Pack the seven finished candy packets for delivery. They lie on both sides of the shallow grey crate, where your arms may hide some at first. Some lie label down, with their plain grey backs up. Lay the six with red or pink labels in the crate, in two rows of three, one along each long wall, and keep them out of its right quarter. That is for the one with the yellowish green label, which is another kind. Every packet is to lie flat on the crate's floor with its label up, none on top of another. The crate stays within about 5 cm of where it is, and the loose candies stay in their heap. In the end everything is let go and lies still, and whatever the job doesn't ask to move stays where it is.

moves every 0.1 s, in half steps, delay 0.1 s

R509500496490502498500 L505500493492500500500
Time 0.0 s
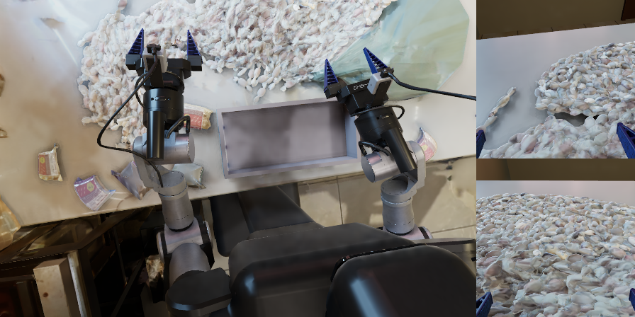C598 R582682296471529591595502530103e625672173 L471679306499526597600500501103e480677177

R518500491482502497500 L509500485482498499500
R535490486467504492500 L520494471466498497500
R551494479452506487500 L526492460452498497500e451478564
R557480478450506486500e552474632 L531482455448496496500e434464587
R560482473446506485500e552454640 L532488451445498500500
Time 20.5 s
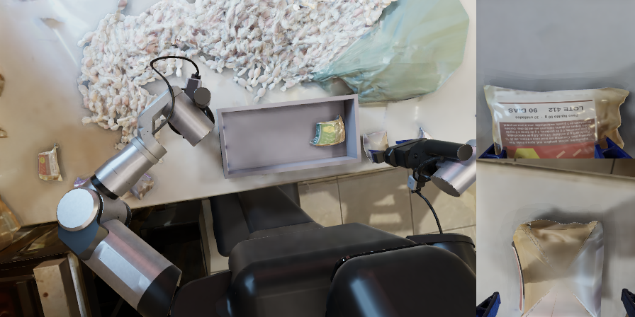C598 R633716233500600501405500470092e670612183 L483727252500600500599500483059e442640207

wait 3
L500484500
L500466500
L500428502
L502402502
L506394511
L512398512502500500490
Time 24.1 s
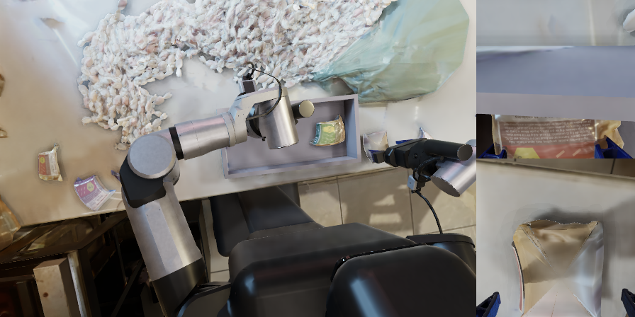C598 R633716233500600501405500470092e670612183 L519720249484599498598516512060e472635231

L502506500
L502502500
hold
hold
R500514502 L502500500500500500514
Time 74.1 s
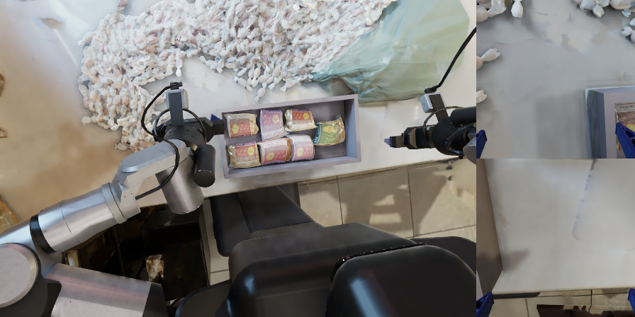C598 R632693242500600500599500512102e664585203 L485693255504591542599491511102e429606198

hold
hold
hold
hold
hold
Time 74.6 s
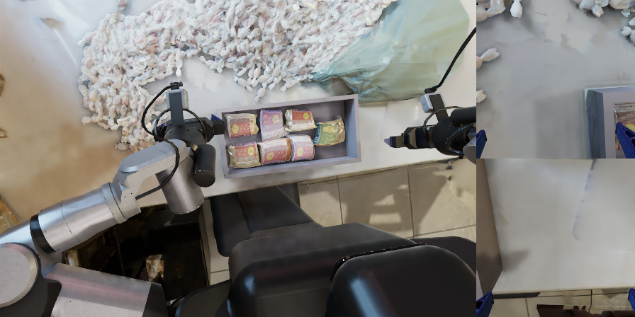C598 R632693242500600500599500512102e664585203 L485693255504591542599491511102e429606198

hold
hold
hold
hold
hold
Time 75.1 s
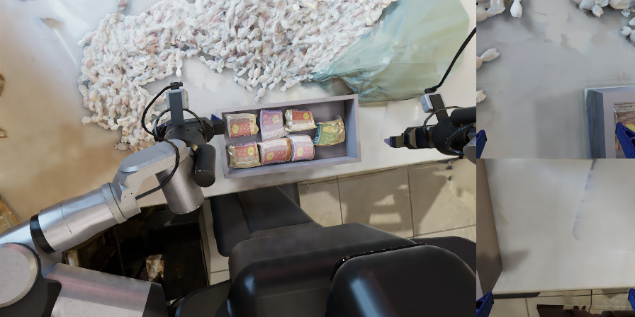C598 R632693242500600500599500512102e664585203 L485693255504591542599491511102e429606198

done
